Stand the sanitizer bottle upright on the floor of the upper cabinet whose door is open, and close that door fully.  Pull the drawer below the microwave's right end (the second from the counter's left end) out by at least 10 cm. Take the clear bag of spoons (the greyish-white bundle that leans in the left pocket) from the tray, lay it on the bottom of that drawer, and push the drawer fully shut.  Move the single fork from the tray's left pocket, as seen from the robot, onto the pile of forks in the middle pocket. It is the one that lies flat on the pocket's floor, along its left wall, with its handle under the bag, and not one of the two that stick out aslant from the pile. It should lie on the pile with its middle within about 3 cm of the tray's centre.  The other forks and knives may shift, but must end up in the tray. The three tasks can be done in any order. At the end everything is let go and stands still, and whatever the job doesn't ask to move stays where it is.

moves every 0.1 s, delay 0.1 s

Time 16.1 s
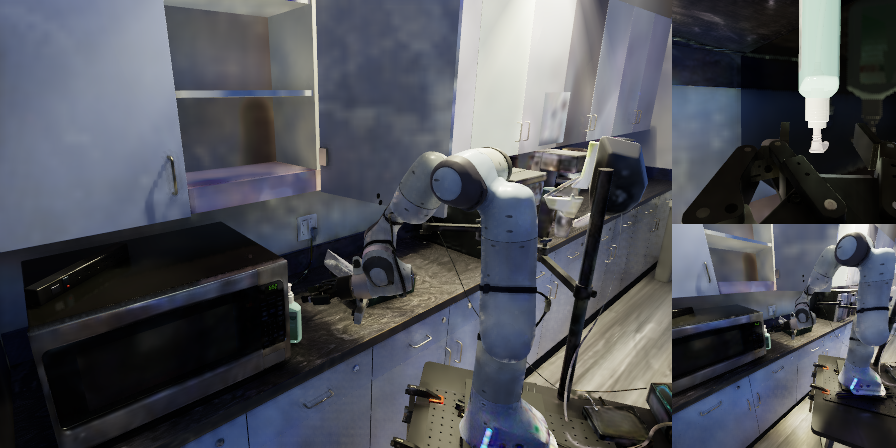C519 R476661541407530523476500403061e576548468

R454519507
R461520508
R469519509
R481514509
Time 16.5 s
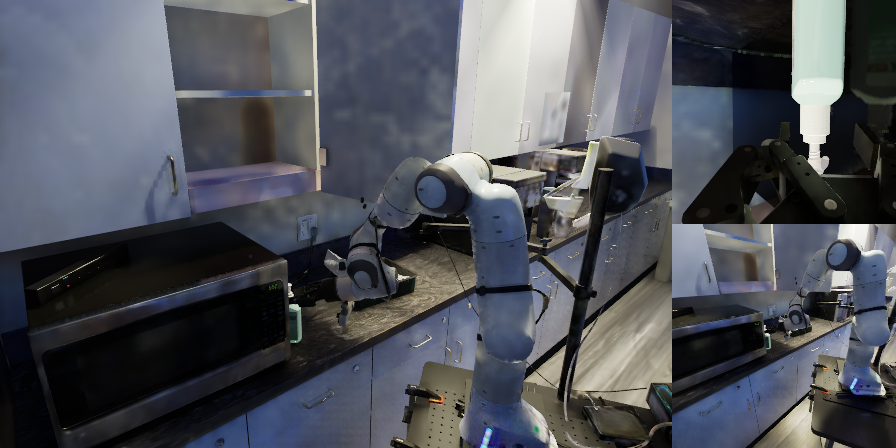C519 R464664542407529523476500403061e568551470

R490508507e485507499
R496504505e492503498
R499502504
R501501503498501499460
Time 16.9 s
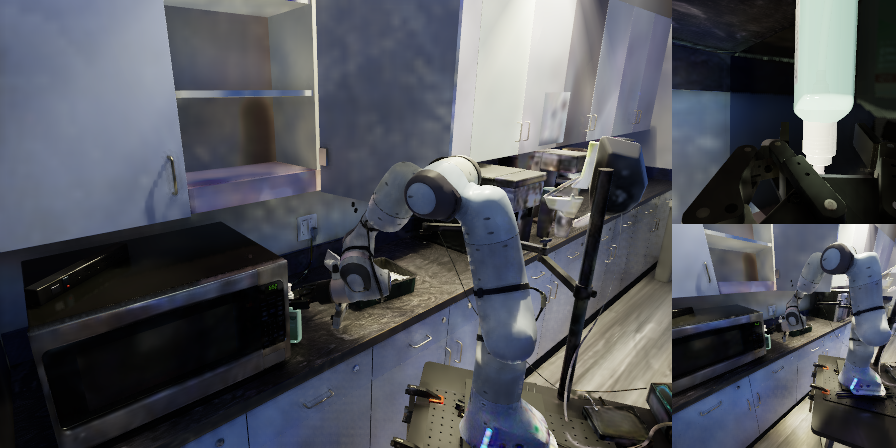C519 R460666543407530522477501403061e563554471

R501502504498501499460
R501502503498501499460
R501502502498501499460
R500502500499500499461
